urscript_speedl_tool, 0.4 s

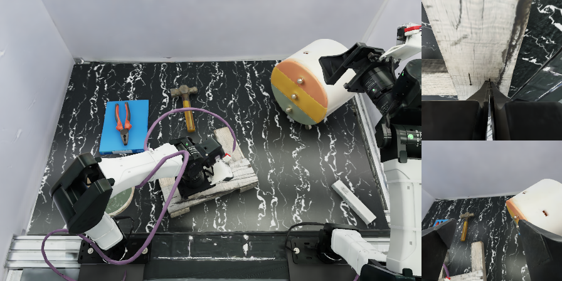R 296 503 499, -24 5 97, 92 34 21, 91. L -67 880 327, 9 100 4, 37 0 -93, 0. Camera 944, 0 86 50, 100 0 0

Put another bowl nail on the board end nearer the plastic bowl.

speedl(in_tool([0.000, 0.000, 0.000, 0.00, 0.00, 0.00]), a=5) # right
rq_move(2) # right
speedl(in_tool([0.002, 0.000, 0.002, 0.00, 0.01, 0.00]), a=5) # left
rq_move(217) # left
